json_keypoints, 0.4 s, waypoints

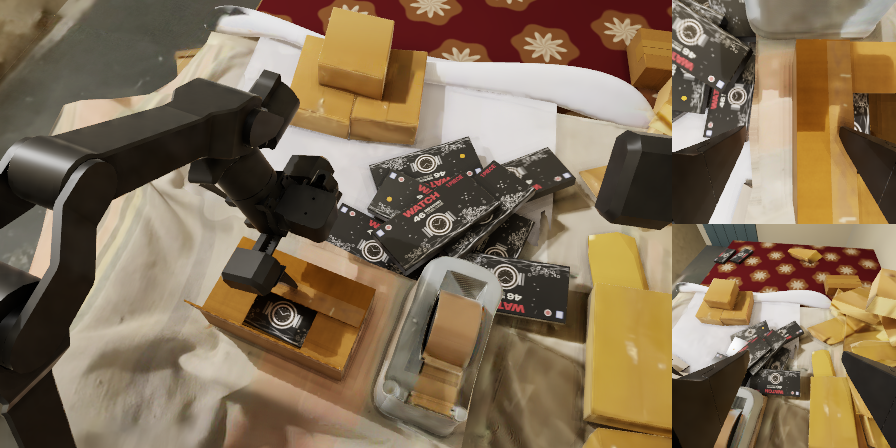R 356 -233 317, 76 2 -65, 2 -100 -1, 86. L 339 96 71, -10 -41 -91, -97 23 1, 86. Camera 82 10 642, 47 8 -88, 18 -98 0
{"right": {"points": [265.5, -235.8, 395.8, 354.8, -179.9, 317.7, 357.4, -285.9, 316.7]}, "left": {"points": [351.9, 145.5, 179.5, 287.8, 108.3, 71.3, 391.0, 83.9, 70.5]}}

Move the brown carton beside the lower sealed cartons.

{"right": {"points": [265.5, -235.6, 396.0, 354.9, -179.9, 317.8, 357.3, -285.9, 316.9]}, "left": {"points": [330.1, 150.6, 178.5, 266.3, 113.4, 70.1, 369.4, 89.0, 69.6]}}
